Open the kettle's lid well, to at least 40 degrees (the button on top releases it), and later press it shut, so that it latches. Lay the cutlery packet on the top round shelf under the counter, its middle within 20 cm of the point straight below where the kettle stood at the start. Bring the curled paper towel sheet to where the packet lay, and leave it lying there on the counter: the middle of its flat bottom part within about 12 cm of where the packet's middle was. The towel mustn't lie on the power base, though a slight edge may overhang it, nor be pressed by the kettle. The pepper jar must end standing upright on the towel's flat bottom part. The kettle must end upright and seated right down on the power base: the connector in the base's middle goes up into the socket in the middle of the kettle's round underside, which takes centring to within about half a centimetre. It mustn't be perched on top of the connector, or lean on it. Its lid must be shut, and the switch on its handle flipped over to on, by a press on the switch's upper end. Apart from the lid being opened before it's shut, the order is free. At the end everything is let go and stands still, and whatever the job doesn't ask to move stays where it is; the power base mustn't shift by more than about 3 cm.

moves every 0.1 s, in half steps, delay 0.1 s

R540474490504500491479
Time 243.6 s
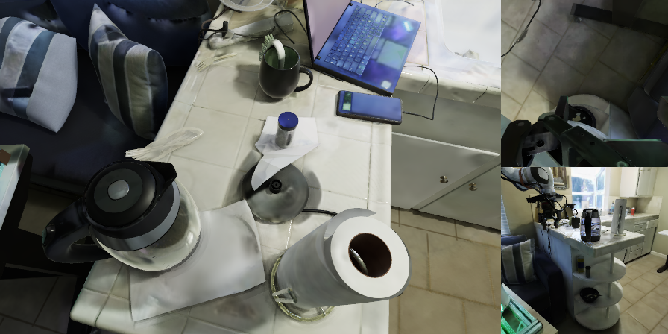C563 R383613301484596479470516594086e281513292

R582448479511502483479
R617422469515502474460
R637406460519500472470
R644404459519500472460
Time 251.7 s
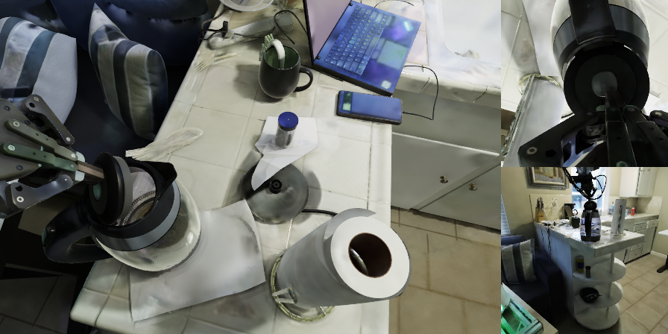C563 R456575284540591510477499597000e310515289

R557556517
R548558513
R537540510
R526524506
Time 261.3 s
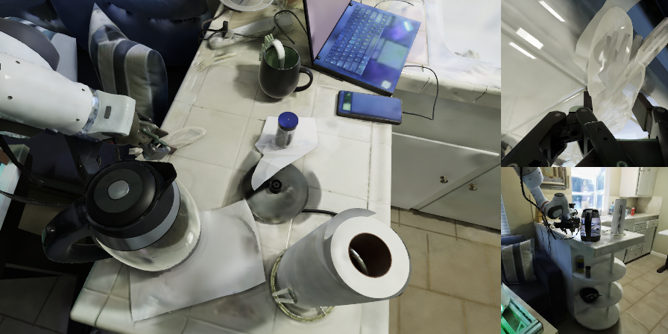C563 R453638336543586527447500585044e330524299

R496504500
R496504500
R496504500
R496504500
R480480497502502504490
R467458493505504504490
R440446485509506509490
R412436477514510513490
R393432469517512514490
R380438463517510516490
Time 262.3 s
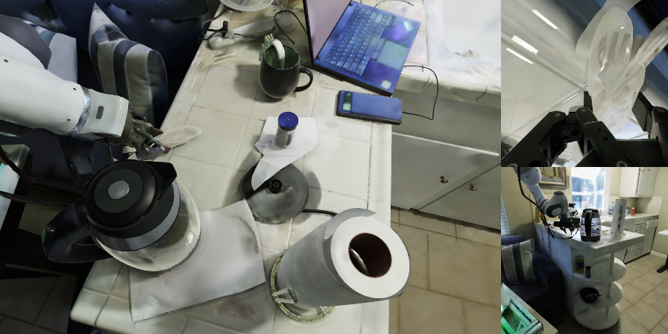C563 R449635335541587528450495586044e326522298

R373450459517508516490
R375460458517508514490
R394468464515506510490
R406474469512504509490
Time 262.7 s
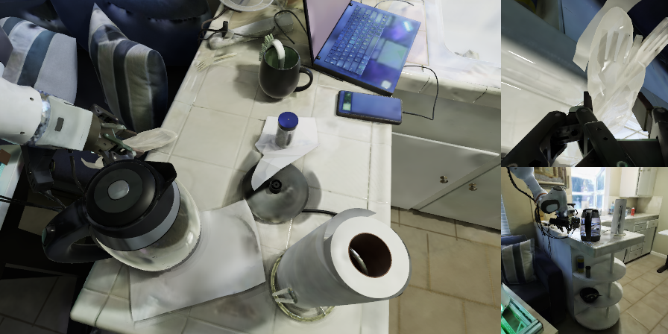C563 R436631330537587533456485588044e314517296

R419478471512502509490
R428480473511502508490
R438478474510500506490
R445478478509500504490
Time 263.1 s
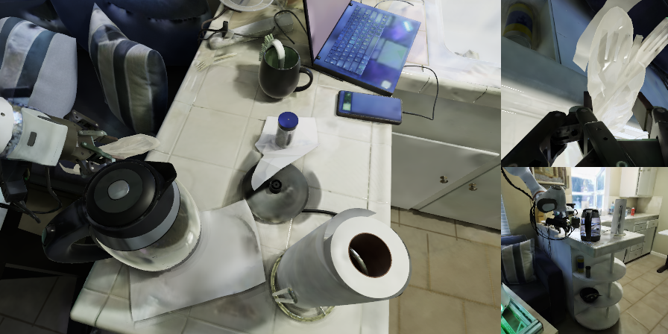C563 R426631326533587536459480589044e307515294

R452476483509500504490
R456476485508500502490
R459476488508500502490
R462478489508500502490
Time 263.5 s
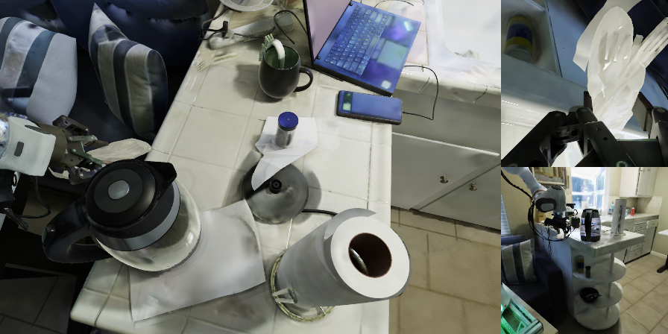C563 R422631324532587537460477589044e304514294

R462478489508500502490
R467478490507500501490
R473476492
R477476494
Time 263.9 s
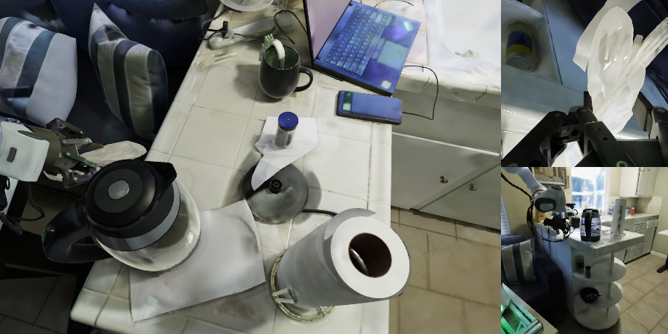C563 R420632323531587538461475589044e302514293

R480476497
R481476499
R483476498
R485478497
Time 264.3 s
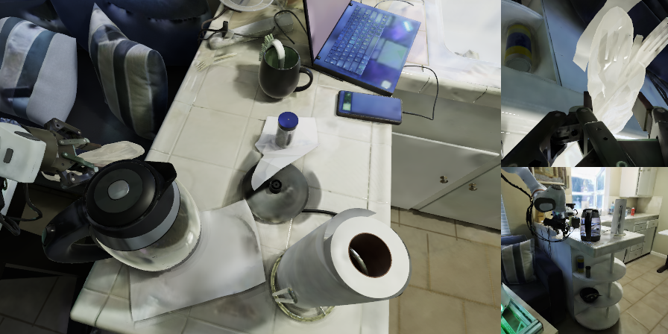C563 R419631322531587539461474588044e300514293

R487482498
R492490498
R496498500
R500504500
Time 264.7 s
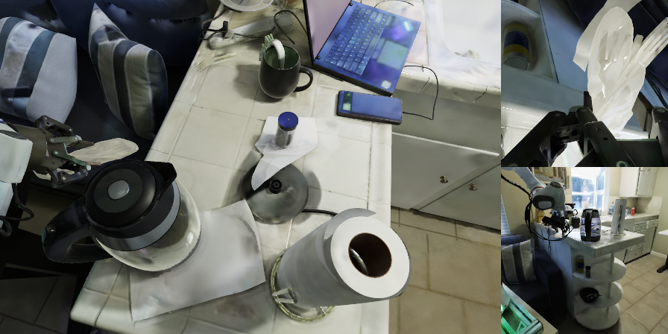C563 R417628322531586540460473588044e297513293

R503506501
R505506502
R505504502
R505504502
R505504502
R505504502
R507504501
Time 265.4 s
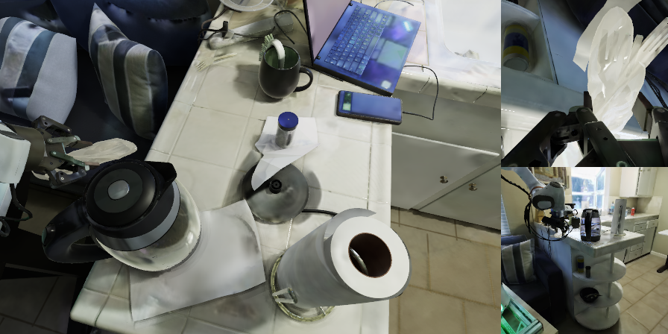C563 R416628322531586540460473588044e296513293

R507502501
R508500502
R508498502
R507498501
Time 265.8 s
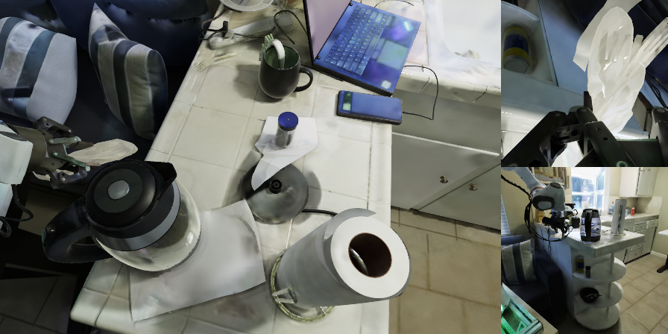C563 R416629322531586540460473588044e297513293

R505498502
hold
hold
hold
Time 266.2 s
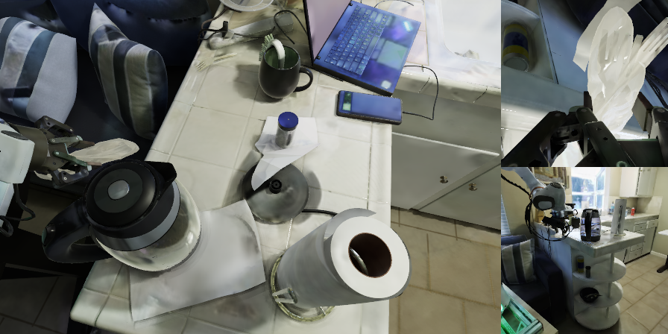C563 R417628322531586540460473588044e297513293

hold
R474506482502500504490
R451512465505500509490
R429518448508502511490
R428514450508500511490
R420512445508498511490
R417512443508496511490
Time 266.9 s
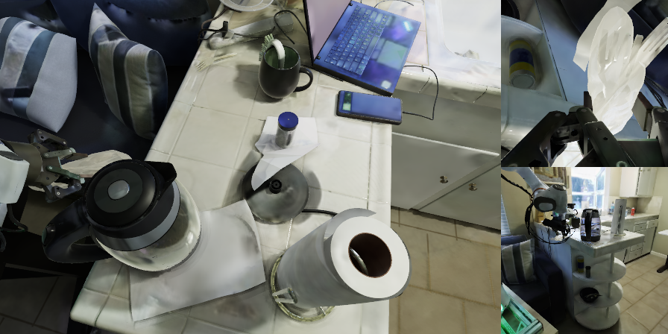C563 R412632316527587542462469587044e296513292

R412516438508496514490
R423512446507496512490
R427518441504494512490
R430522438502490512490
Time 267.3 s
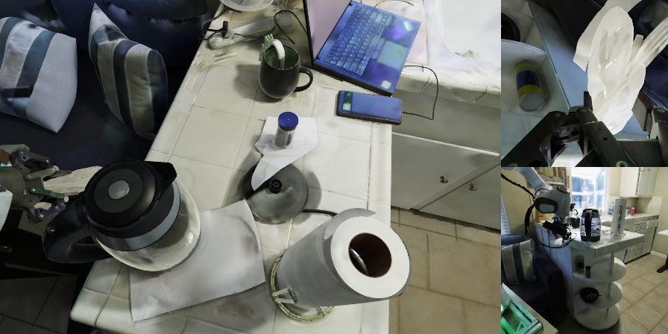C563 R404636308522587545464464586044e293513290

R428528430502488512490
R438524440501490511490
R445528436501488511490
R450534432499486512490
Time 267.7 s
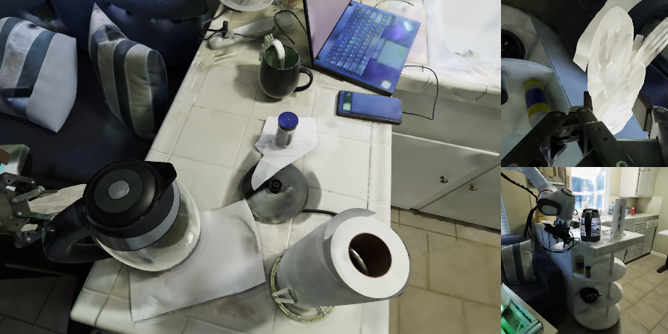C563 R397639298517587546462462584044e293513289

R450542425498484513490
R459538436499486512490
R468540433499486512490
R475540429499484510490
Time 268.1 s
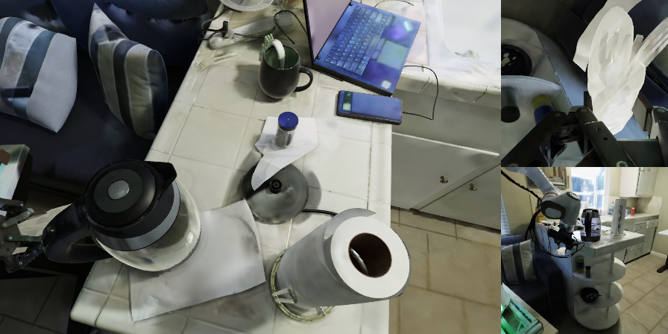C563 R391645288511588546458462583044e296513287

R480544420499482510490
R482536433499486510490
R486538428499484510490
R491540425499484510490
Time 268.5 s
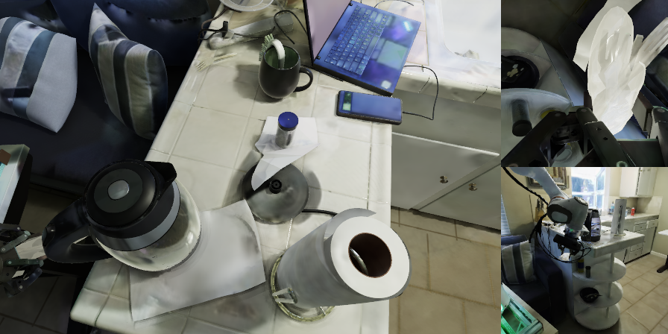C563 R389651278506589545454463581044e303514284

R494544417499482510490
R494538430500484509490
R500540428499484507490
R505542425499484507490
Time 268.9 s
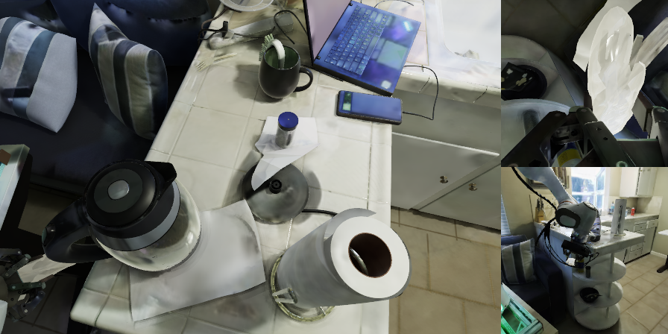C563 R390657267502590543449463578044e312516281

R508544418498484505490
R506536431501486506490
R512536430502488504490
R519536426502488504490
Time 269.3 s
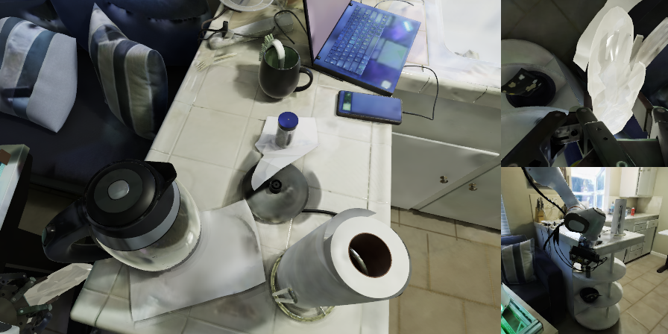C563 R392663257499591542444465575044e321520278

R527536420503488501490
R521530434504490503490
R531530436506494499490
R541528437507496496490
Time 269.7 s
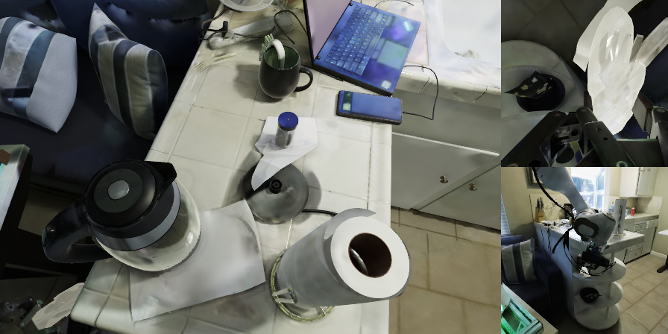C563 R396668247498591541440466573044e329525273

R553528433510496493490
R544522447509498495490
R552522449512500493490
R563520452515502490490
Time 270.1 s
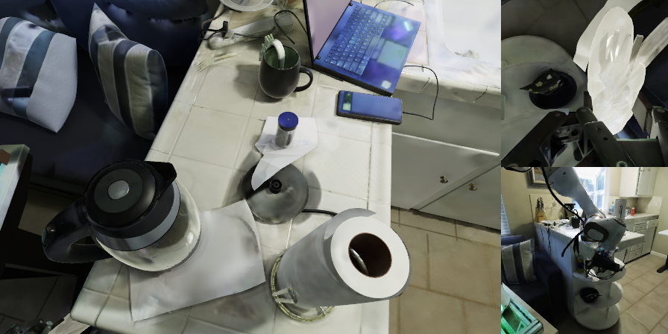C563 R402672237501590543438467571044e336531268

R575520450517504486490
R561516458515502490490
R567516459518504488490
R574516465521506484490
